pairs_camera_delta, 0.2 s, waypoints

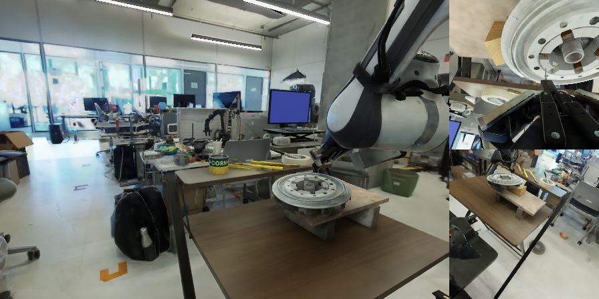R 270 46 634, -14 60 79, -91 23 -34, 3. Camera 358, 2 -98 -20

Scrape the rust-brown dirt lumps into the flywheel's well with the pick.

position x=+10 y=+10 z=-2 rotation rx=-0.7 ry=+1.4 rz=+0.0 grip=-3
